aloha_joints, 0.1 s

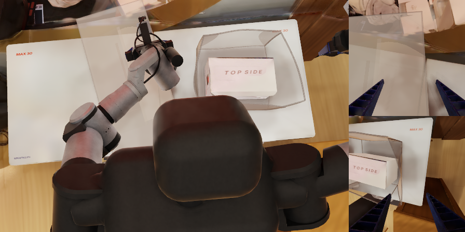R joints -46 -95 44 -73 -117 80 -104, 344 -467 260, 11 29 -95, 8 -96 -28, 67. L joints -46 12 -48 -68 -2 71 19, 503 81 37, 61 16 -77, 19 -98 -5, 102. Camera 40 23 1239, 16 -1 -99, -9 -100 0
[-0.798, 0.215, -0.840, -1.179, -0.033, 1.231, 0.336, 0.98, -0.805, -1.655, 0.775, -1.277, -2.041, 1.402, -1.807, 0.65]

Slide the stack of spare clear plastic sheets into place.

[-0.799, 0.210, -0.844, -1.139, -0.041, 1.212, 0.330, 0.97, -0.805, -1.655, 0.775, -1.277, -2.041, 1.402, -1.807, 0.66]
